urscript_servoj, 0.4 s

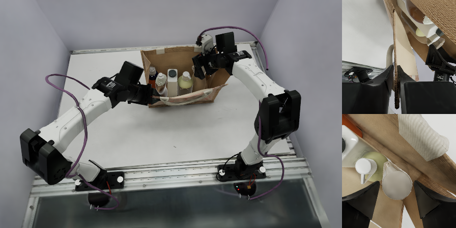R joints 12 98 83 -30 -18 -17, 434 -166 178, 58 46 -68, 60 -80 -2, 68. L joints -36 83 73 -46 6 -108, 279 38 207, 39 -42 -82, 83 -23 51, 6. Camera -142 7 866, 46 -3 -89, -7 -100 -1
servoj([0.2102, 1.7080, 1.4446, -0.5234, -0.3208, -0.2958]) # right
rq_move(60) # right
servoj([-0.6329, 1.4425, 1.2778, -0.8046, 0.0989, -1.8817]) # left
rq_move(237) # left

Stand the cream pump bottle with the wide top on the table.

servoj([0.2127, 1.7124, 1.3903, -0.4407, -0.3166, -0.2957]) # right
rq_move(107) # right
servoj([-0.6338, 1.4385, 1.2787, -0.7980, 0.0988, -1.8897]) # left
rq_move(255) # left
